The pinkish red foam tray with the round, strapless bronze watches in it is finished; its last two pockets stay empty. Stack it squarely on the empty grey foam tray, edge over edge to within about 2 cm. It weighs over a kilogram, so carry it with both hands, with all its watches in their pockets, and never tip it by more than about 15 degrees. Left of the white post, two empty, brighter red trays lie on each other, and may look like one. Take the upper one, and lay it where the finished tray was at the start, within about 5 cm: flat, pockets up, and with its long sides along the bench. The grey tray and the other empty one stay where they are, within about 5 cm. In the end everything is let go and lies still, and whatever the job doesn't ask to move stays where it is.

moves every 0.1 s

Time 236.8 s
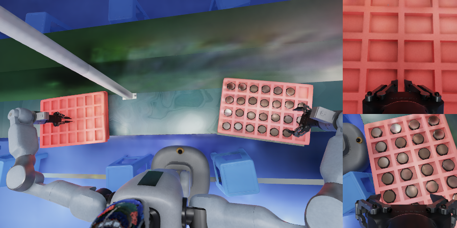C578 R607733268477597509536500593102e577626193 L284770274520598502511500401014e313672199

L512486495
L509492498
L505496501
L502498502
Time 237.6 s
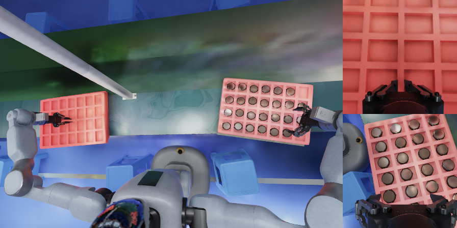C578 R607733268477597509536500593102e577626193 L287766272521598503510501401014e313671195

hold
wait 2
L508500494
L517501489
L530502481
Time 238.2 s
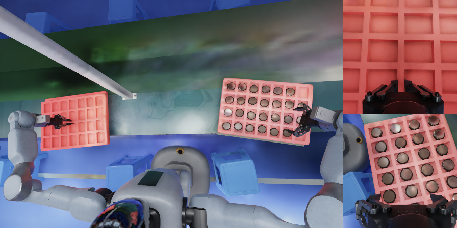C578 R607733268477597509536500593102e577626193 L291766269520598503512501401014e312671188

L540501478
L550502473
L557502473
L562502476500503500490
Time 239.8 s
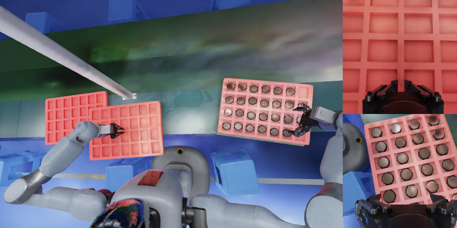C578 R607733268477597509536500593102e577626193 L384769256520598503510501400014e312672188

L554504499500504496490
L534502500500502499490e510464542
L514501500500499503490
L525500503501498505490e530422562
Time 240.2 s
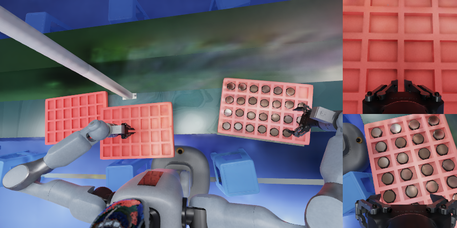C578 R607733268477597509536500593102e577626193 L400770255524597501507499400014e317664206

L542500506501498504490e546425579
L549502505501501504490e555445577
L555505503
L559506503
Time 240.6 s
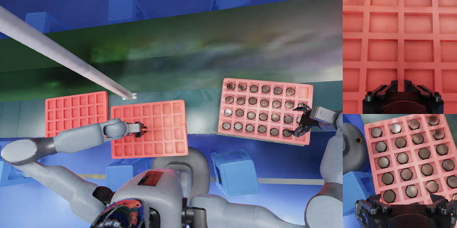C578 R607733268477597509536500593102e577626193 L422771258521598502508501400014e336645234

L559505505e558491553
L558505511e561492547
L558505516
L553506527
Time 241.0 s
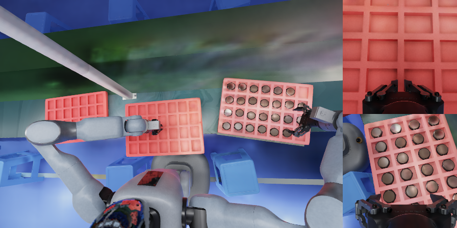C578 R607733268477597509536500593102e577626193 L445772262520598502507500400014e358643253

L547507534
L532510539e546497518
L521513538e541494512
L508517531
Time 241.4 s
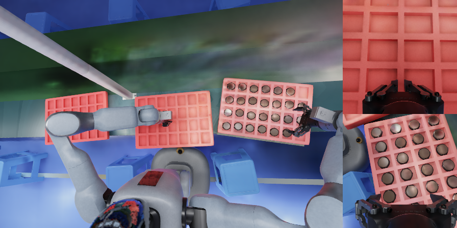C578 R607733268477597509536500593102e577626193 L457776275521598502507500400014e375643260

L505518521
L501519507e520500505
L500516503e521495503
L498508504
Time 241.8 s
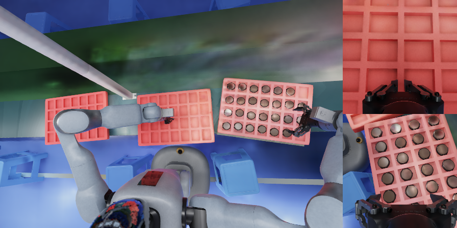C578 R607733268477597509536500593102e577626193 L459783277521598501507500400014e381644262

L499503504
L499501503
L499501502
L499501502
L499501502
L499501502
L499501502
L499500502
L499500502
L499501502
L499501502
L499501502
L499500502501501500521
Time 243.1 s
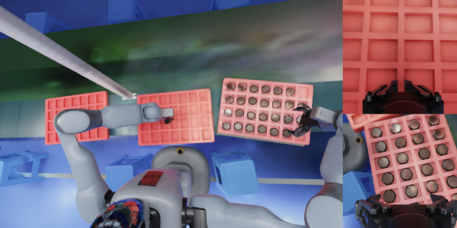C578 R607733268477597509536500593102e577626193 L458783278521598502507500400015e382644262

L499500502501501500521
L499500501500500501518
L500501497499500500505
L500501496
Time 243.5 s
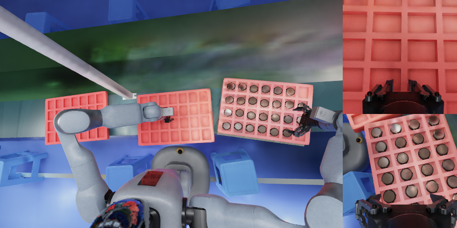C578 R607733268477597509536500593102e577626193 L458783280520598503507502400033e382644262

L500501495
L500501496
L500489497
L500478497
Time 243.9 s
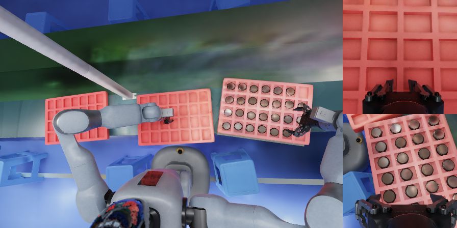C578 R607733268477597509536500593102e577626193 L458781277520598501507500400033e381641261

L497460498
L492450493e492454477
L487447486e490448470
L483450482
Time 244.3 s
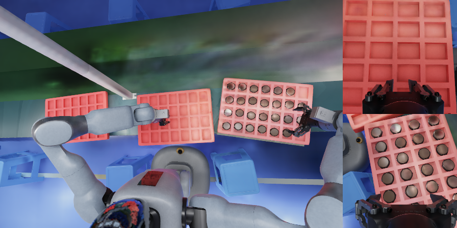C578 R607733268477597509536500593102e577626193 L454763273521598502507500400033e377626252

L486462484
L490472488
L496485495e505479485
L500493501e510485492
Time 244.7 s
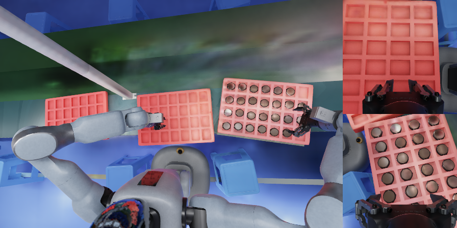C578 R607733268477597509536500593102e577626193 L451754267521598501507500400033e373617245

L499498504
L500498504
L501498504
L501498504
L501498503
L501499503
L500499502
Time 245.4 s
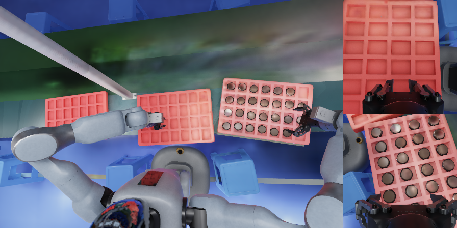C578 R607733268477597509536500593102e577626193 L450753268520598502507501400033e374616244

hold
hold
hold
hold
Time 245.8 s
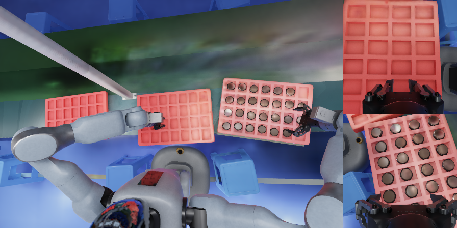C578 R607733268477597509536500593102e577626193 L450753268521598502507501400033e374616244

hold
hold
hold
hold
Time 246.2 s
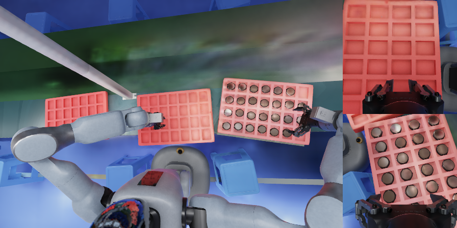C578 R607733268477597509536500593102e577626193 L450753268521598502507501400033e374616244

hold
hold
hold
hold
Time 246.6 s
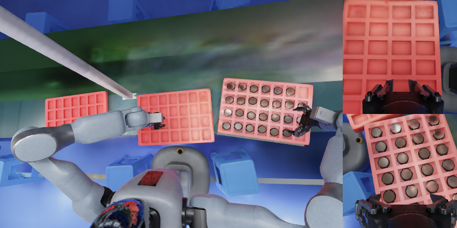C578 R607733268477597509536500593102e577626193 L450753268521598502507501400033e374616244

done
